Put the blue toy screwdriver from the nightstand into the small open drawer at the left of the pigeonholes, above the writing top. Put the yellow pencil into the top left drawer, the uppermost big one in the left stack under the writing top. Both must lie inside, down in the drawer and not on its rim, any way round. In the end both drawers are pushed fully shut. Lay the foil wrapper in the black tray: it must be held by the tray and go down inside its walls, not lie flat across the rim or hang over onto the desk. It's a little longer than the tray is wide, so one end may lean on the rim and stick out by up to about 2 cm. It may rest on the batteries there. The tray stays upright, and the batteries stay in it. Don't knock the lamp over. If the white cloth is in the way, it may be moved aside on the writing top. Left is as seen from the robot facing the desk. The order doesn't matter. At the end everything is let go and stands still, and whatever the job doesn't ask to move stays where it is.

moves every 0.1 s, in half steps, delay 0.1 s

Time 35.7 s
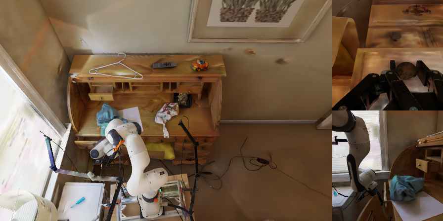C556 R373946444500587549400500501032e440795407

R501502370489498499490
R502502386491496500490
R501502397491496500490
R501500413492496498490
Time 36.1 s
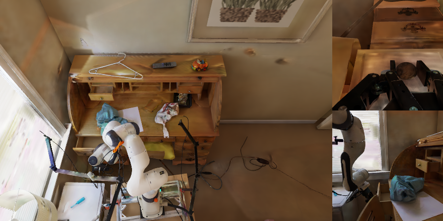C556 R373946430500588547400499501032e438793404

R501500427492498498490
R500500446495498497490
R501500462
R500500473496498498514
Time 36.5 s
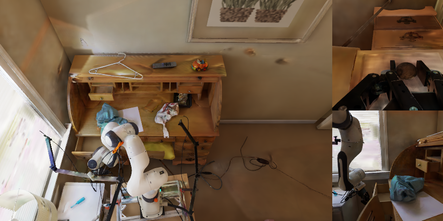C556 R373946422500589545400499501032e437791403

R502500479496498498513
R501500480496498498513
R499500484496498498509
R495496497
